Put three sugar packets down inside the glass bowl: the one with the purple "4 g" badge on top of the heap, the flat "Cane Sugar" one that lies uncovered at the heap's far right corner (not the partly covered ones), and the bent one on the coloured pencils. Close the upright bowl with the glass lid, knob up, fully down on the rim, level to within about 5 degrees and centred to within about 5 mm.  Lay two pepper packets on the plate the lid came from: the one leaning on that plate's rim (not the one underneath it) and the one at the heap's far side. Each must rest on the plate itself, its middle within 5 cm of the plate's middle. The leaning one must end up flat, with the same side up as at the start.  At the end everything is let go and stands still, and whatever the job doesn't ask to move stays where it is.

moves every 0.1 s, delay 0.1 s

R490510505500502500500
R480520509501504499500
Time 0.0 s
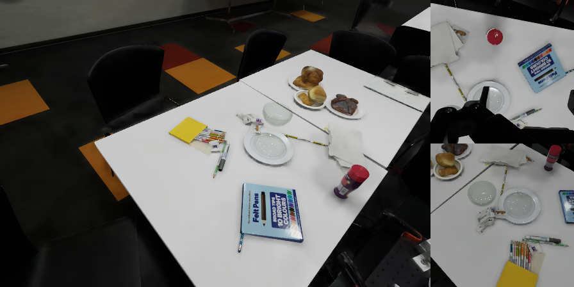C545 R606544354493599487435486425087e660474254

R480519509501504499500
R473524511500505499500
R469526513500506500500
R465530515501507500500
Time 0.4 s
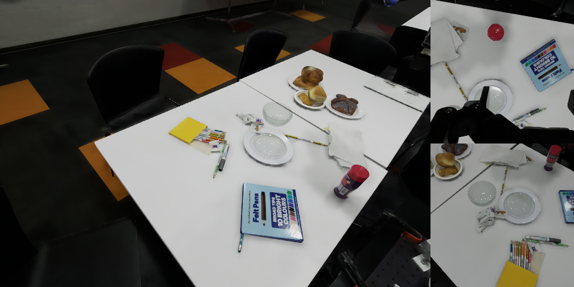C545 R600551357494599488433487427087e657473258

R471524512501506500500
R470525512501506500500
R468526514501507500500
R465529515501508500500
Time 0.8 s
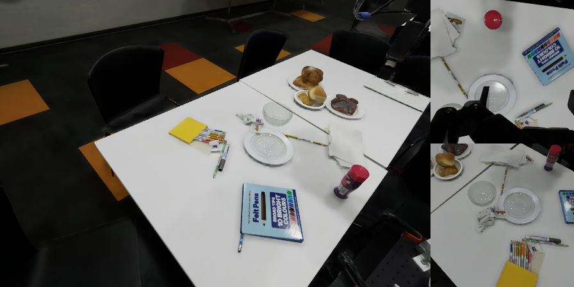C545 R592559361494599490429489430087e652471264

R471524512500506500500
R470526513500506500500
R468526515500507500500
R464527517501508500500
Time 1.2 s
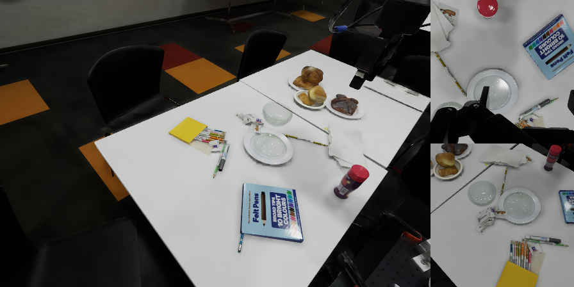C545 R584568365495599490426490434087e647470271

R469522515501507500500
R467523516501507500500
R466524518500507500500
R463526519500508500500
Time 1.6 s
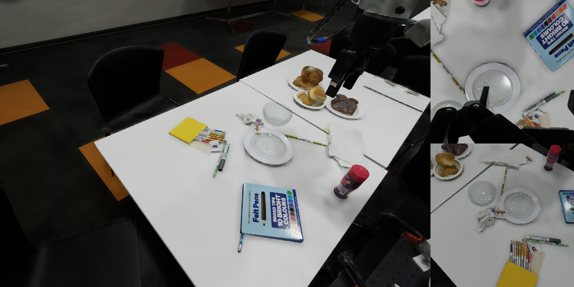C545 R576576368495600492422491438087e641471278

R468522517500506500500
R467524517500506500470
R465525518501507500470
R461527519501508500472
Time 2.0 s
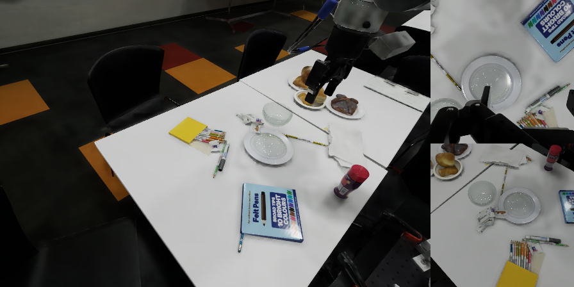C545 R568584372495600493419492442076e634472285

R467522516501507500482
R466524517500507499491
R465525519500507499500
R462528521501507500500
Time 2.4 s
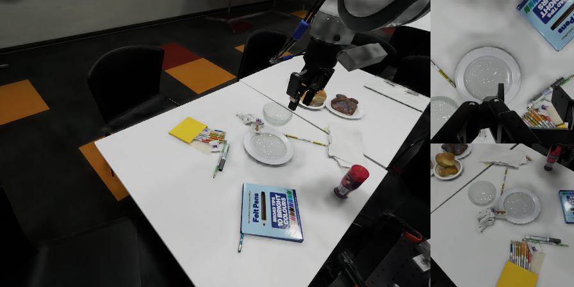C545 R560591376496600494416493447058e627474293

R468523518501506500500
R467526518501506500500
R466526519501507499500
R462528520501508499500
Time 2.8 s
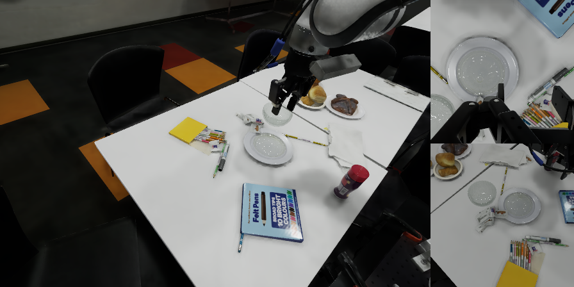C545 R552599380496600495413494451058e620478300

R468523518501506499500
R467526519501506499500
R466527520502506499500
R463530522502507499500
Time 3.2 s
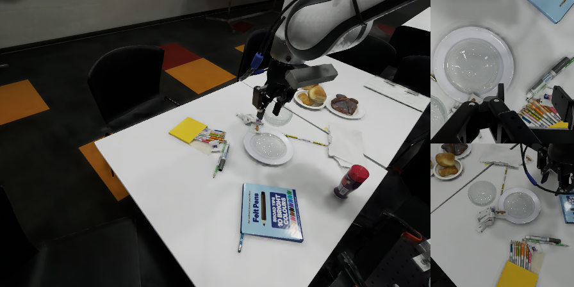C545 R544607384497600495410495456058e613484307

R468524519502506499500
R468526520502506499500
R467527522502506498500
R464529523502507498500
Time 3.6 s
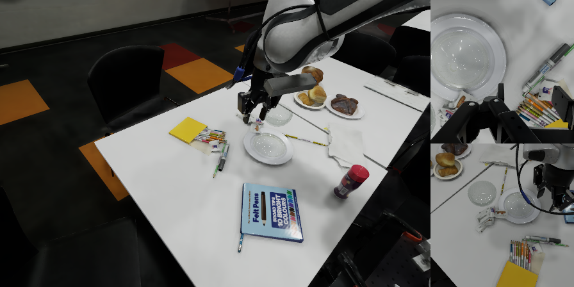C545 R536615387497600495408495461058e606490312

R469525521502506498500
R468527521502506498500
R468528522503506498500
R465530524503507498500
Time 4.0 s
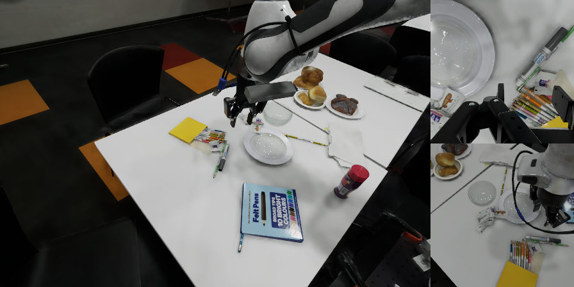C545 R527623391497600496406496466058e599499317

R471524521503506498500
R472524521503505498500
R475521520502505497500
R477519519502505497500
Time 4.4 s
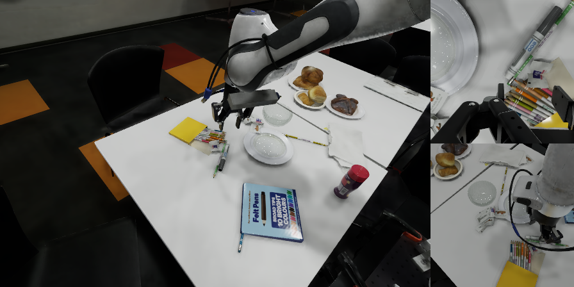C545 R519631395497600498405496470058e593507321

R480516517502504497500
R483514515502504497500
R487511513501503497500
R490508512501503497500
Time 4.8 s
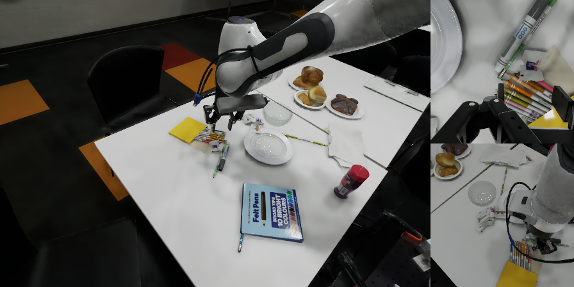C545 R514636398497600499404497473058e589514323

R492505510501502497500
R493504509501502497500
R493504508501502497500
R493504508501501497500
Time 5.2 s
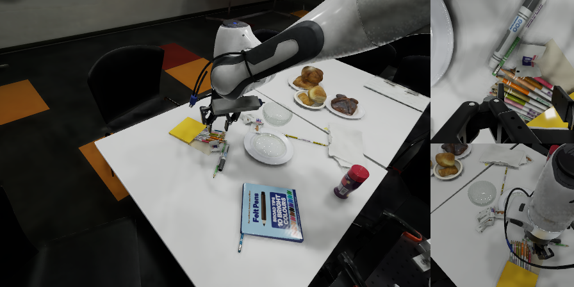C545 R512638400497600499403497474058e588518324

R495504508501501497500
R497502507501501497500
R499500506501501497500
R500499505501501497500
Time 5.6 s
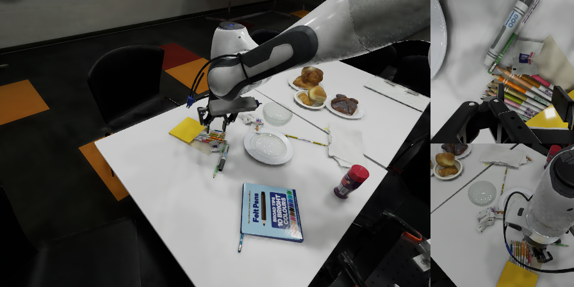C545 R510639401497600499403497474058e587521325

R501498504501501497500
R500498503
R500499502
hold
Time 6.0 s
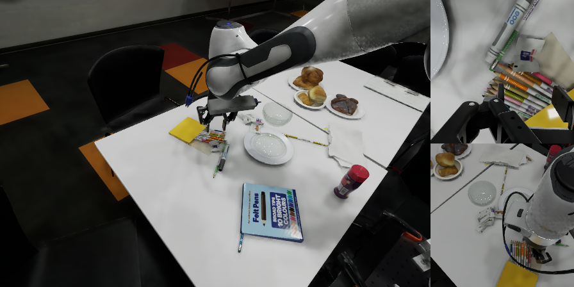C545 R510639401500600499403500475058e586522325

hold
hold
hold
hold
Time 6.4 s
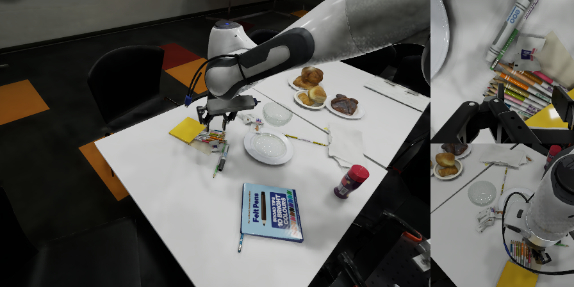C545 R510639402500600500403500475058e586523325

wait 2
R500509496
R499517494
R499522492
R498523492
R496520494
R496516495
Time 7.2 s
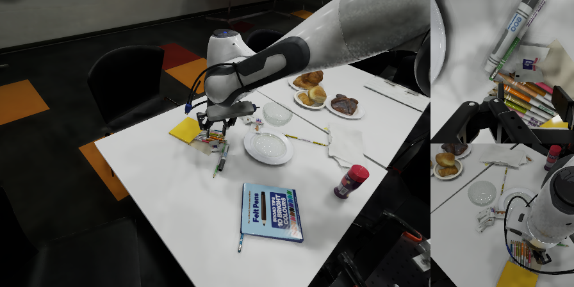C545 R511645399502600498403501475058e585525325

R496511497
R497510498
R498509498
R499510498
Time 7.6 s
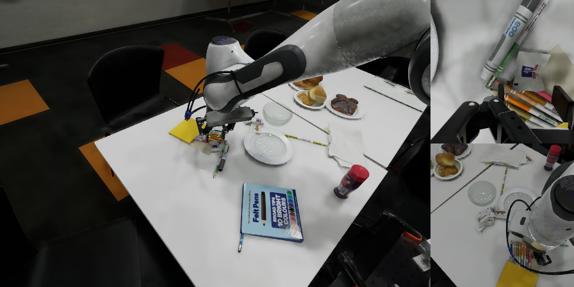C545 R511648398502600498403502475058e584526325

R499510498
R499508498
R499506498
R498503498
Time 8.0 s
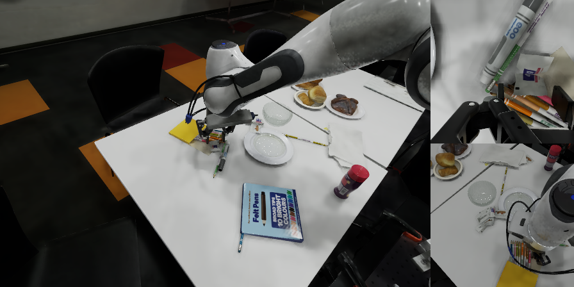C545 R511650398502600499403502475058e584527325

R498502498
R498501498
R498501498
R499501498
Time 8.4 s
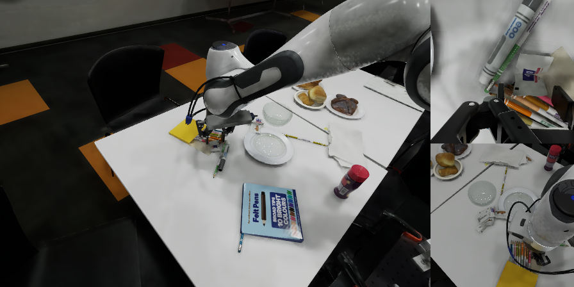C545 R510651398501600499403501475058e584527325

R500500497
R500499497
R500498497
R500497498
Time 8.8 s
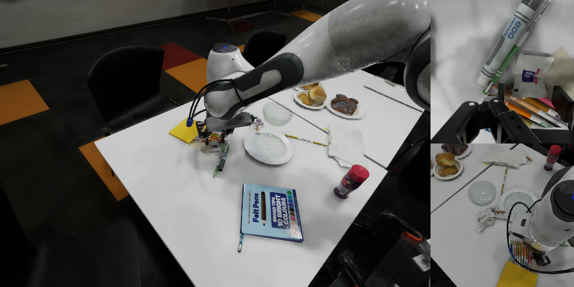C545 R510652398500600500403500475058e584527325

R501496498
R501496499
R501497499
hold
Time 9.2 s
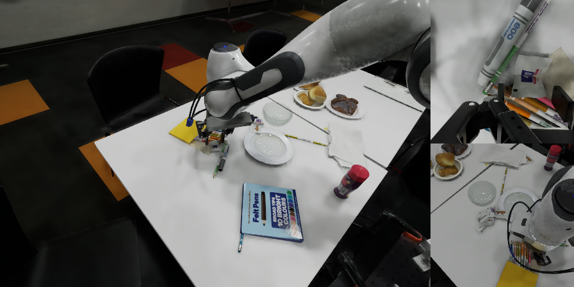C545 R510651398500600500403500475058e584527325

hold
hold
hold
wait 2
R500501500499500500460
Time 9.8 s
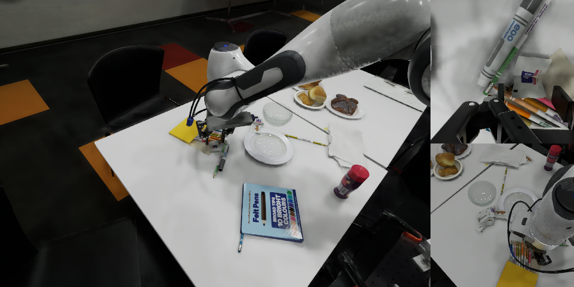C545 R510651398500600500403500475058e584526325

R500501500499500500460
R500501500500500500460
R500501500500500500460
R500501500500500500461
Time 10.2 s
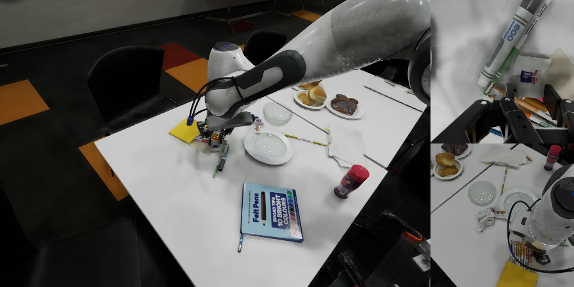C545 R510651398500600499403500476038e584526325

R500500500500500500462
R500500500500500500462
R500489501500500500462
R501478501
R512464510
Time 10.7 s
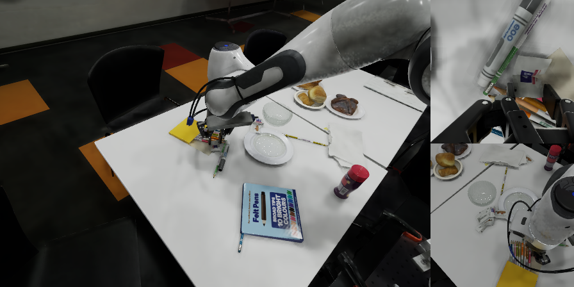C545 R510650398499600500403499476038e585525325

R525453517
R538461524
R546472527
R548485526
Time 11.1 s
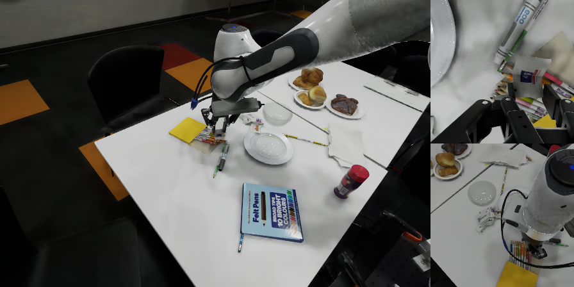C545 R517638405498600500403499476038e589519326

R536494517
R533496516
R533496518
R537494522
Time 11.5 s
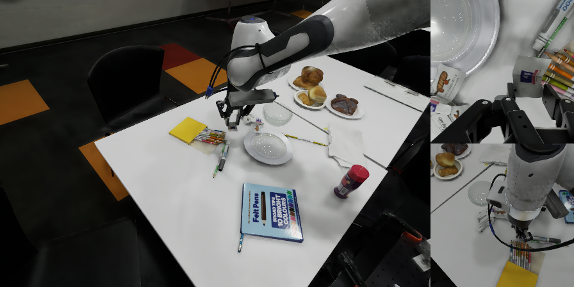C545 R527637411499600499403499477038e594516328

R530494519
R531493521
R532493522
R537493525
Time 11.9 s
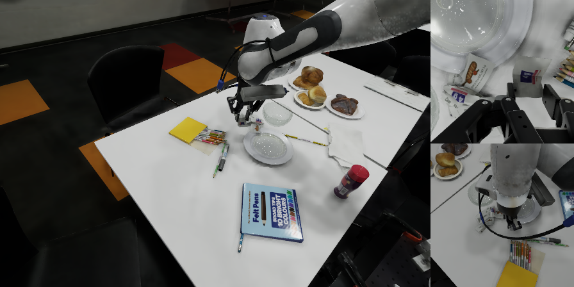C545 R537636418499600499403499477038e597515331

R530494519
R531494520
R532493521
R536493524
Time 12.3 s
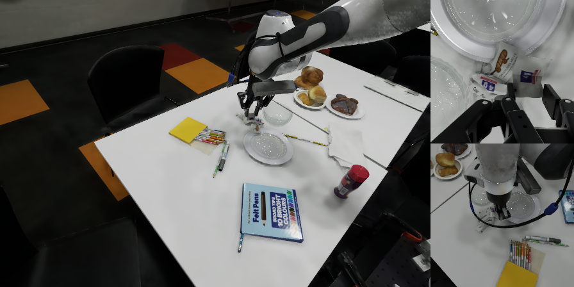C545 R546636425499600500403499477038e601515333

R529493519
R530493521
R531493522
R535492526
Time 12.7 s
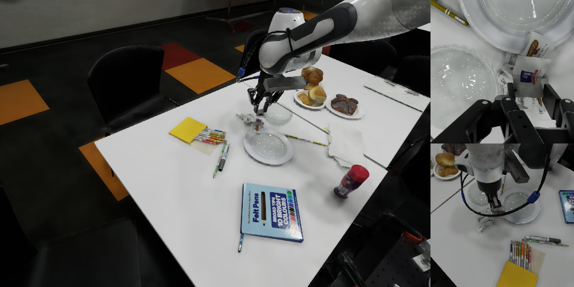C545 R556635430499600500403499477038e605515335

R527493522
R528496524
R529499526
R532502529
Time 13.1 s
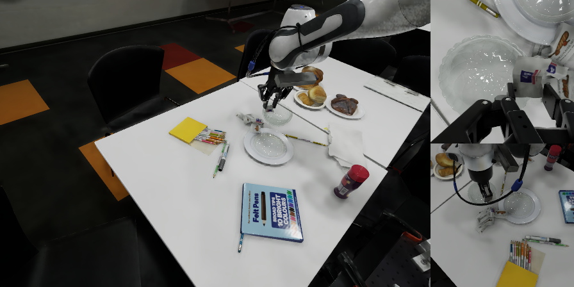C545 R566633436499600499403499477038e608515338

R525504525
R517515520
R509524514
R504528510
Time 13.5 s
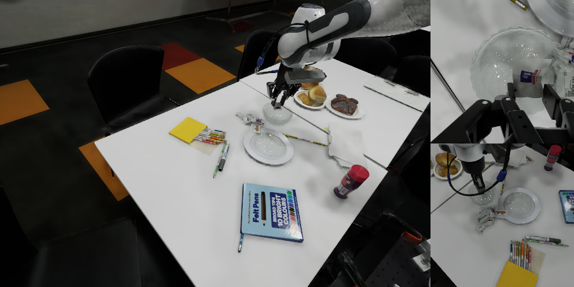C545 R574635440499600499403499477038e611517340

R502528510
R502524513
R501519514
R501516515502498500490
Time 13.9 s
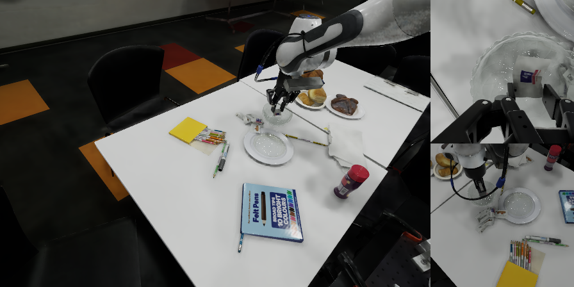C545 R575642440500600497403499477038e611520342

R500512514503498500490
R499511513503498500490
R499512512
R499513512
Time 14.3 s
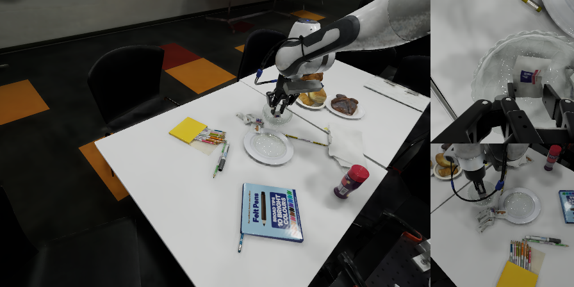C545 R576644440500600497403499476038e611522342

R499512512
R499509512
R498507512
R498505512
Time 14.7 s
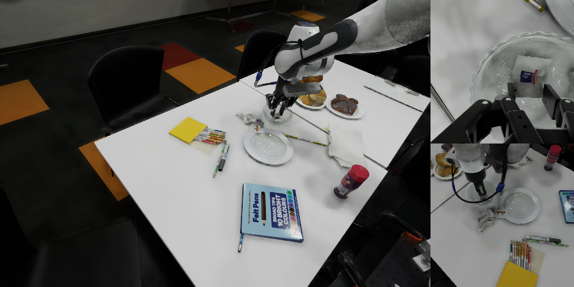C545 R576646440500600497403499476038e610523343

R498504512
R498504512502499500514
R499504510502499500511
R500503507501500500511
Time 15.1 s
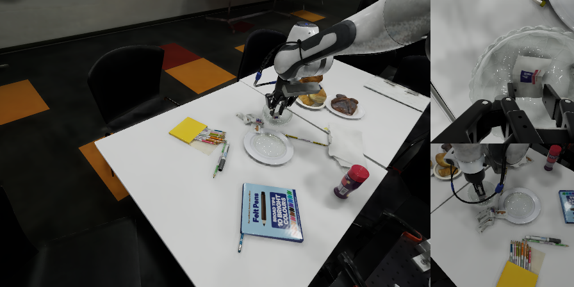C545 R575647442500600499403499475043e610525343

R500502504501500500505
hold
hold
hold
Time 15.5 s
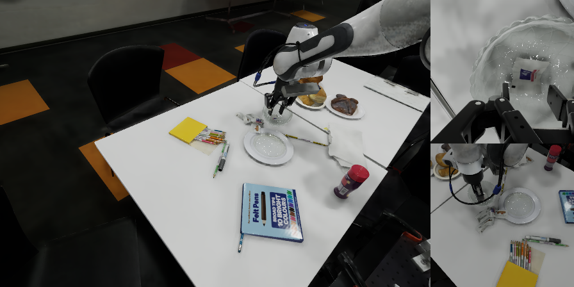C545 R575648443500600499403499475048e610526344

R500499498
R501499498
R501499498
R501499498
R500499498
R500499498
R500499498
R501499498
R501499498
R501499498
R501499498
R501499498
R501499498
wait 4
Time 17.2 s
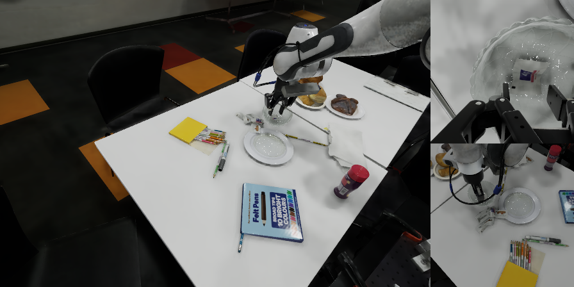C545 R575647443500600499403500475048e610526344

hold
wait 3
R499490500500498500500
R498479500500496500500
R497474499500489499500
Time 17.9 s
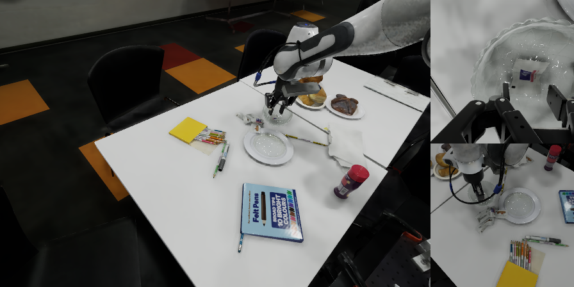C545 R575646443500600500403500474048e610524343

R497474496500482499500
R496478492500477498500
R496482489500474497500
R493487488500473496500
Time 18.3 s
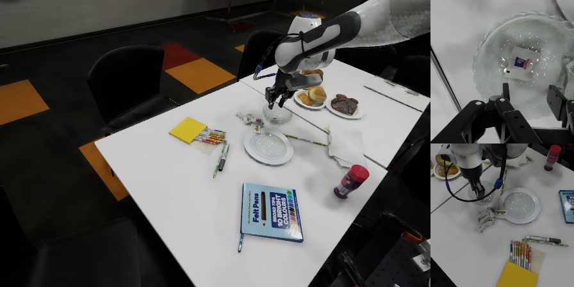C545 R573639443499600502410500457048e610520341

R490489488500473496500
R488493488501473497489
R488495488501473497489
R488497489501472497491
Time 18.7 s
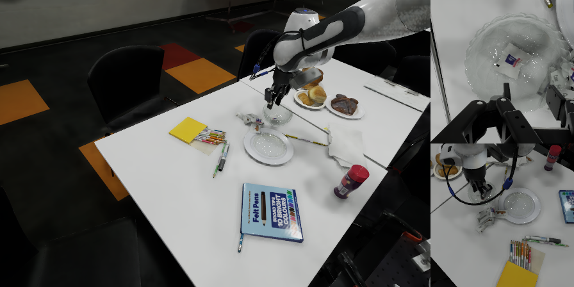C545 R569636440501600502424502435037e610517340

R487498491502472497500
R487498492502473498500
R486499492502473498500
R486499492502473498500
